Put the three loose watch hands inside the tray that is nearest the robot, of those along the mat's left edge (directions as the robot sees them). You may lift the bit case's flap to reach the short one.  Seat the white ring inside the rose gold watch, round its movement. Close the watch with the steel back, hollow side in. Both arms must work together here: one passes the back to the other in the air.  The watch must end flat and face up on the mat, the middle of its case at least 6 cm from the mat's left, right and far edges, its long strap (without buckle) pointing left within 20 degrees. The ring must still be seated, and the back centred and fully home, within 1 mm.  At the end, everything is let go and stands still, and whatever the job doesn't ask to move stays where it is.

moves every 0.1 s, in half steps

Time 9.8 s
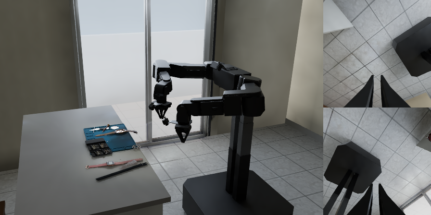C520 R497678686501600500419500558009e495614760 L525678609501600500527500596010e600611592

B520499500
B520499501
B520499500
B520498500
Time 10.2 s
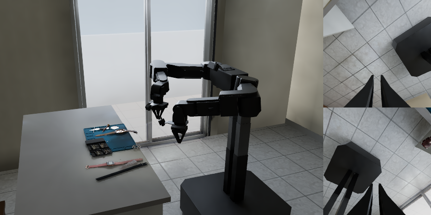C520 R493678684501600500419500558009e490614759 L520678607501600500527500596010e595611590

B520498500
B520498500
B520498501
B520498500
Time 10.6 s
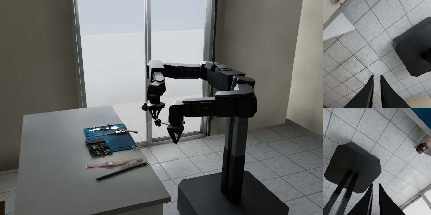C520 R489678683501600500419500558009e486614757 L516678606501600500527500596010e591611589

B520499500
B520499501
B520499500
B520498500
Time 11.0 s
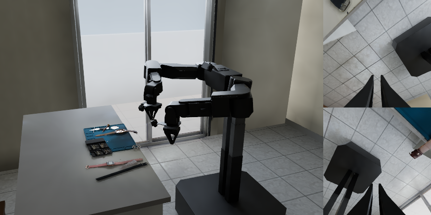C520 R483678681501600500419500558009e481614756 L511678604501600500527500596010e586611587

B520498500
B520498500
B520498500
B520498501
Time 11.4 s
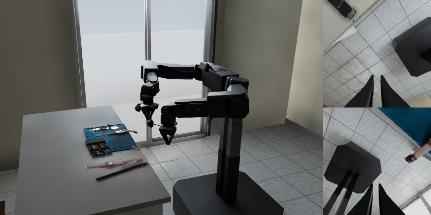C520 R479678680501600500419500558009e476614754 L507678603501600500527500596010e582611586

B519498501
B519498500
B519499500
B520499500
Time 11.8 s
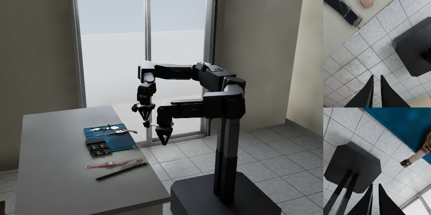C520 R474678678501600500419500558009e472614753 L502678601501600500527500596010e577611584

B520499500
B520498500
B520498500
B520498500
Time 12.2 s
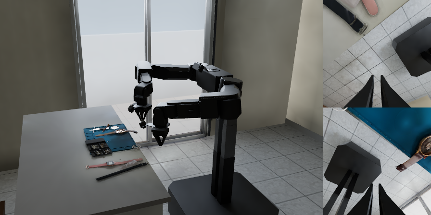C520 R470678677501600500419500558009e467614751 L498678600501600500527500596010e573611583

B520498501
B520499500
B520499500
B520499501
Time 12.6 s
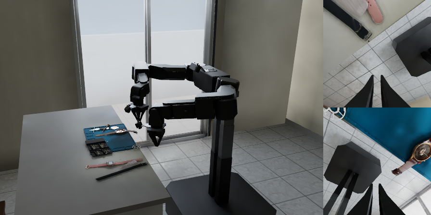C520 R465678675501600500419500558009e463614749 L493678598501600500527500596010e568611581

B520498500
B520498500
B520498500
B520498500
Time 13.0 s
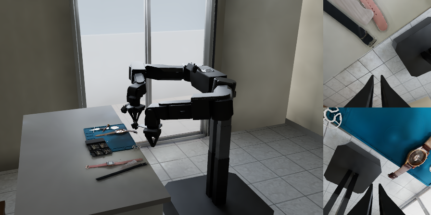C520 R461678674501600500418500558009e459614748 L489678597501600500527500596010e564611580

B520498500
B520498500
B520498501
B520499501
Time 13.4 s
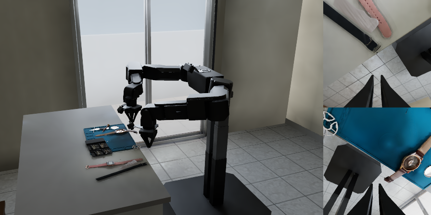C520 R456678672501600500418500558009e454614747 L484678595501600500527500596010e559611578

B520499500
B520499500
B520499500
B520498500
